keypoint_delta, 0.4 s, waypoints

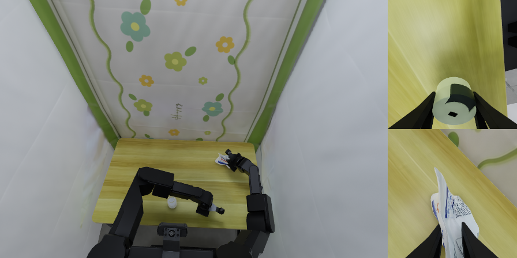R 228 1122 641, -39 68 63, 69 -24 69, 23. L 64 1171 342, -2 100 -1, -35 -1 -94, 45. Camera 1219, 1 78 62, 100 -1 0

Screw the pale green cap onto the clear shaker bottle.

R500500500516495516484506484 L492430508522500541483499460
